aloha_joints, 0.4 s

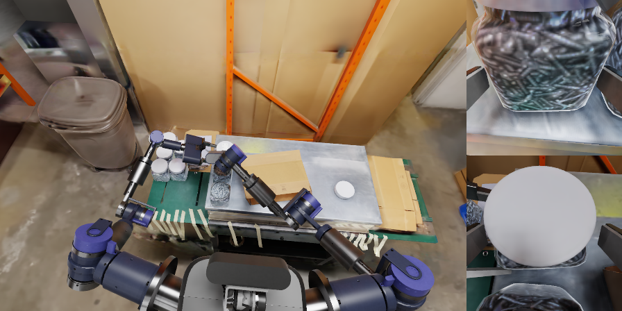R joints 159 -112 -118 -51 -10 89 46, 604 110 282, 67 3 -74, 6 -100 1, 90. L joints 46 77 -83 -58 -82 77 72, 630 163 221, 8 -94 -34, -100 -8 0, 90. Camera -89 31 1360, 53 3 -85, 9 -100 2
[0.798, 1.340, -1.455, -1.019, -1.433, 1.335, 1.257, 1.00, 2.777, -1.948, -2.066, -0.888, -0.172, 1.553, 0.795, 1.00]

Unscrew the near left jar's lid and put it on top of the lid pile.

[0.798, 1.340, -1.455, -1.019, -1.433, 1.335, 1.257, 0.53, 2.785, -1.944, -2.058, -0.876, -0.158, 1.544, 0.789, 1.00]
